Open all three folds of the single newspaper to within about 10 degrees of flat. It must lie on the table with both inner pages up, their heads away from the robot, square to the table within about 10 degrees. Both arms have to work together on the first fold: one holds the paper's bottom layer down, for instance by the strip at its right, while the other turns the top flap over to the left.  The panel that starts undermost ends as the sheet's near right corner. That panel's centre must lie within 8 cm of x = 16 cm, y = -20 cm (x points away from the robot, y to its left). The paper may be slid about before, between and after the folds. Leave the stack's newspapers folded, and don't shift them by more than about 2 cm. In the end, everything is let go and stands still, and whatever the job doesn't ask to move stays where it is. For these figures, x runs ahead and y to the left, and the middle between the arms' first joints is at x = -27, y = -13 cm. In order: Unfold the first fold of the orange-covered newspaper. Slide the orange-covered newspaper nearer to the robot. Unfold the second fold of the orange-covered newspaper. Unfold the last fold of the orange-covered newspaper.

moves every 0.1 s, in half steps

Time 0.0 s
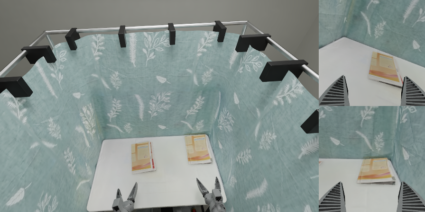C546 R569784357495537593600496507119e559744194 L440790345493539592592467521119e466742185

R479502522500494500487 L507504505499504504492
R458504544499488502487 L514508509496508509492
R450502554499486502494 L517510511498510512500e433512496
R448502553500486500487 L518508513498512510491e420512496
R445502554499484502487 L522510515498514510491
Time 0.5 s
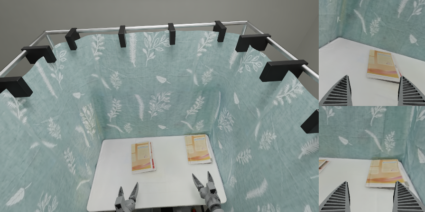C546 R559786367486538591599497517094e563758204 L443792347497541591596475515103e456745185

R450502554500486500494 L520510514498512510500
R450502554500488500488 L517512513498510512492
R448506553498486499488 L518514515498510512492e452520514
R452506553498486499494 L518514515498510512500e451520516
R448506553499486502489 L522512517498512510493
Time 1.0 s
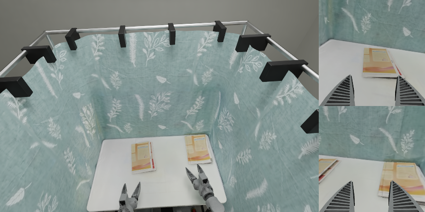C546 R547788380475540588596498528074e568774223 L447795350501542591599485506091e446749188

R443508554499486502488 L519514518498512510492
R445510550497488501495 L519514518498512512500
R447510549497488501490 L519514518498512512493
R445510550497488501489 L518514520500510513493
R447510549498488499495 L518514520500510511500
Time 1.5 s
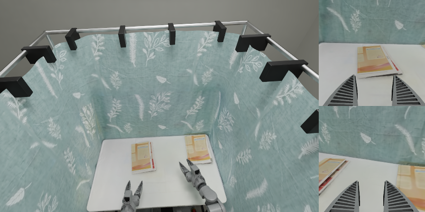C546 R533792392465542584592500538053e569782242 L452798354505544590600494497078e438755194

R447510549498488499490 L516516519500510511493
R446514548497488501490 L518518520500512513493
R446514546497488501500 L518516520500510513500
R446514546498488499491 L518516522500510511494
R444514545498488499491 L515518523500510511494
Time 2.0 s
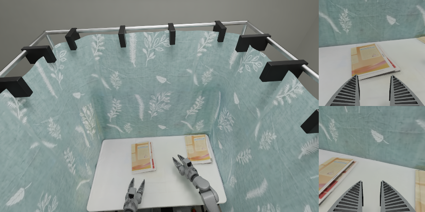C546 R521796402458544579588501547038e568785257 L455802359509544589599503489067e432759200

R447514544497488501500 L518518522500512511500
R446514546496488500492 L518518522500512513494
R444512547498488499492 L518518522500510513494
R447512544498490499500 L517518523502510511500
R447514544497490501493 L514518525502510511495
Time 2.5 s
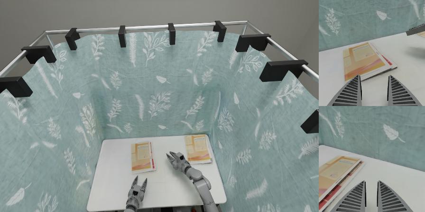C546 R506803413450547572583502556022e566785274 L460808364513545588597513479057e425764209

R442512546497490501493 L516518525502510511495
R443510545497490501500 L517516523502510511500
R443510543498490499493 L514518525501510513495
R441514544498490499493 L515518527503512514495
R443514543497490501500 L514518525502510511500
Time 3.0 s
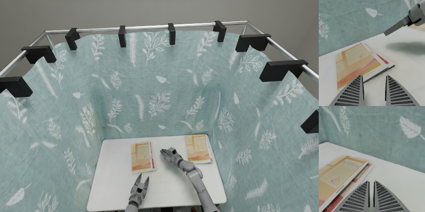C546 R492809423444550566578504563009e562782288 L464813370516546587593523471048e420767217

R446516542496490499500 L515518527502510511500
R442518540496492499500 L516520532504510512500
R447516538498492499500 L512518530504510512500
R467508526 L507508522502506507500
R474506522500496500491 L506506517502504505492
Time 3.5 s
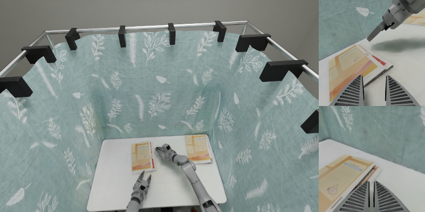C546 R481815430440553561574506567004e557777299 L467817376519546587588531465046e416769225

R470510518498496499491 L507510515502504507492
R472508517 L506508517502504507500
R475502514500496500500 L503506516502504505500
R481504512 L502508511
R485502511 L503504508501504503500
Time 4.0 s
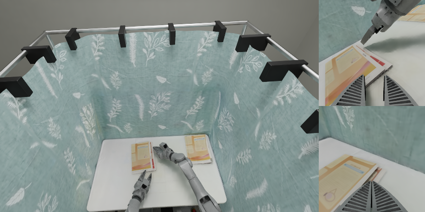C546 R475818434439554558572506569000e554774304 L469820379520545587586534462040e415770229

R486502508500498500500 L503502508
R487500506 L501502509500502504500
R487500506 L502502507
R487500506500498500500 L500504506
R489500507 L502506505501502503500
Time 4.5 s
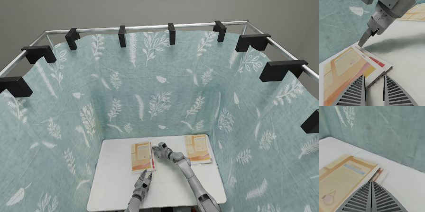C546 R473819435439554557571507570000e552773306 L469820380520546587585536461040e415770231

R492498505 L501504503
R495498502
R497496501
R496496500
R496496500
R497498501
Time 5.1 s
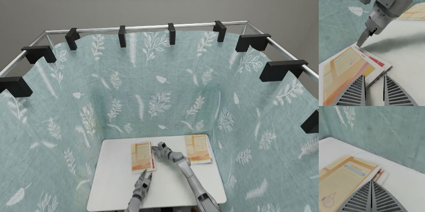C546 R472819435439554557571507570000e552773306 L469821381520545587584537461040e414770232

hold
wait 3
R500504500
R500506500
R500508500
R498508499
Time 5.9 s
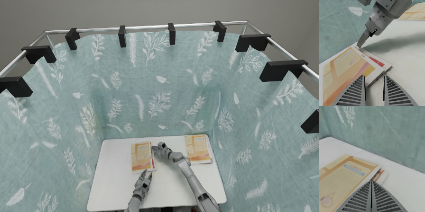C546 R472820436438554557571507570000e552773306 L469821381520545587584537461040e414770232

R498506499
R501506498
R501506498
R501510498
R503512499
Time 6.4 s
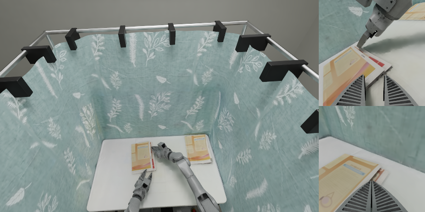C546 R472820436438554558571506570000e551773306 L469821381520545587584537461040e414770232

R501512498
R501510498
R501506498
R501506496
R501504496
R501504498
R501504498
R501504498
R501504498
R501504498
R500500500
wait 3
R500502500 L499502508
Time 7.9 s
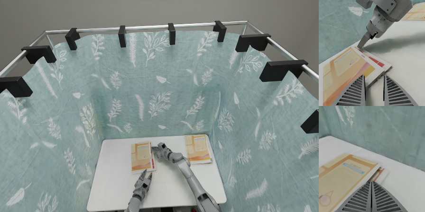C546 R472821436438554557571507570000e551773306 L469821381520545587584537461040e414770232

R500504500 L496502516
R500504500 L497502518
R502506501 L499502515
R502506501 L501502513
R503506499 L501502513
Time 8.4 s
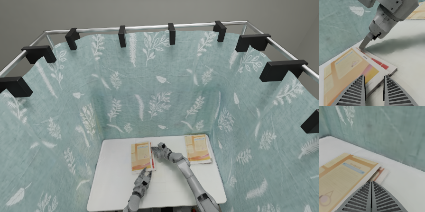C546 R472821436438553558571506570000e551773306 L468821385520545587584538461040e414771236

R503506499 L503496510500504506500
R503506499 L499490508503508516500
R503506499 L499484508506512524500
R501506498 L498480510508516529500
R501506498 L498480510510516531500
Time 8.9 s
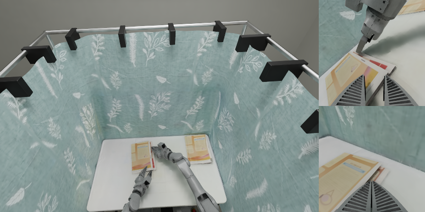C546 R472821436438553558571506570000e551773306 L469820386521546586571553454040e408769241

R501506496 L498480510510516531500
R501506496 L498482512510516531500
R501506496 L496482511509516533500
R503506497 L496482511509516533500
R503506497 L496482511511516532500
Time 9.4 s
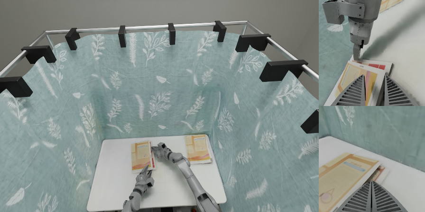C546 R472821436438553558571506570000e551773306 L469817387521546586546573450040e400763250

R501506496 L496484511511516532500
R501506496 L499486508510516531500
R503506497 L498488510510514531500
R503506499 L498488510510514531500
R501506498 L496490511506510524500
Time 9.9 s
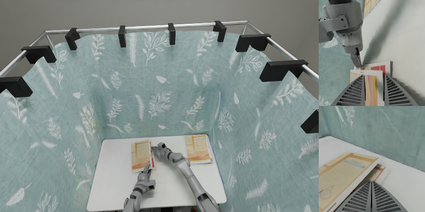C546 R472821436438553558571506570000e551773306 L470815389521545587516586452040e395758258

R501506498 L492492514503506514500
R503504499 L496494511502504507500
R503504499 L498498510
R501506498 L498500510
R501506498 L498500510
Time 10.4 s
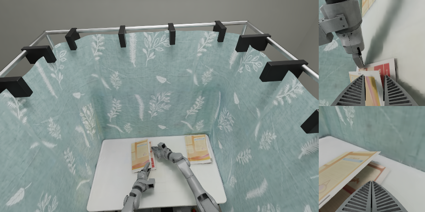C546 R472822436438553558571506570000e551773306 L469814392521545587510587453040e394756261

R503504499 L500500504
R503504499
R501506498
R501506498
R503504499
R503504499
R501506498
R501506498
R503504499
R503504499
R501506498 L494482500498490489500
R501506498 L486466497494480476500
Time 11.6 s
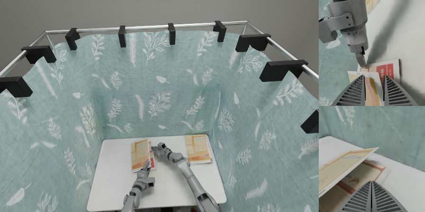C546 R472822436438553558571506570000e551773306 L468811392519545587518586452040e395757260

R503504499 L481464493493476472500
R503504499 L480468490493476472500
R503506499 L478470490492478469500
R501506498 L476470489493478467500
R501504498 L471472487495480468500
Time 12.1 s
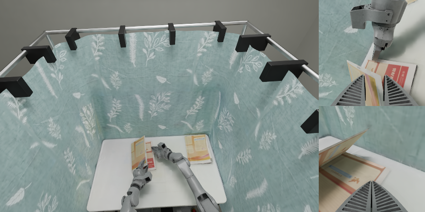C546 R472822436438553558571506570000e551773306 L462801391514544589549574455040e400763253

R503504499 L468470488493480467500
R503506499 L466474487493480467500
R503506499 L462472488495480468500
R501504498 L461480485493482467500
R503504499 L460486487493482467500
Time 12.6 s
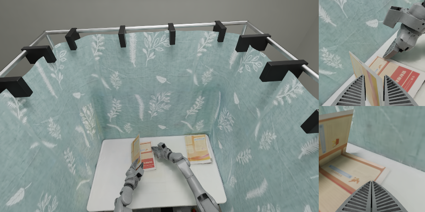C546 R472822436438553558571506570000e551773306 L453793389512545589575554463040e407768243

R503506499 L457492488495480468500
R503506499 L457498488495480468500
R503504499 L454502487495480468500
R503504499 L452502486496478466500
R501504498 L452502486496478466500
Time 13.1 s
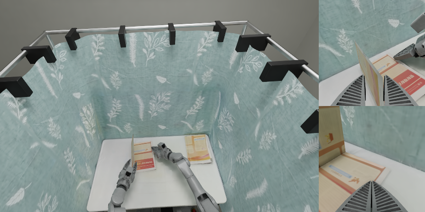C546 R472822436438553558571506570000e551773306 L441790387509544589593529477040e419775236

R501506498 L451502488497478467500
R503506499 L450502490497480469500
R503504499 L452502491497480467500
R503504499 L452502492499478468500
R503504499 L453508493499478468500
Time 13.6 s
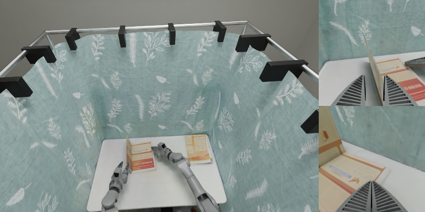C546 R472822436438553558571506570000e551773306 L430790385505544590600504493040e432779234

R503506499 L454516491499480468500
R503506499 L453522493499480468500
R503504499 L453532493500480466500
R503504499 L458536493500480466500
R503506499 L462540494500480466500
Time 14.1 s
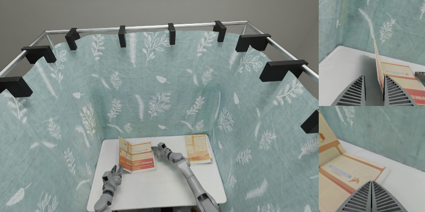C546 R472822436438553558571506570000e551773306 L416796382500543590595473513040e447783237

R503506499 L465540495500480466500
R503504499 L469542497499480468500
R503504499 L474544496501480468500
R503504499 L475550497501480468500e536500513
R503506499 L475556497502478467500e530500511
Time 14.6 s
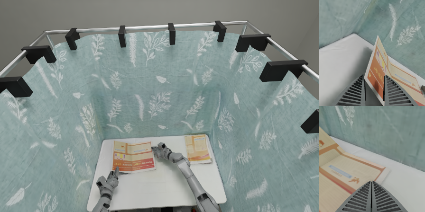C546 R472822436438553558571506570000e551773306 L408807381496542591580447528040e458784242

R503504499 L474564495501478468500
R503504499 L480562497501480470500
R503506499 L491538501501488481500
R503506499 L503516493501502498500e478498468
R503504499 L502510477499510508500e454494436
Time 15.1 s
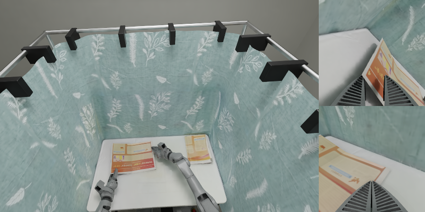C546 R472822436438553558571506570000e551773306 L405815380494541591568435534040e461784242

R503504499 L495522457494512515500
R503506499 L500516461496512516500
R503506499 L502510471498510512500
R503504499 L499510474496508511500e458484446
R503504499 L500508478496508509500e456482447
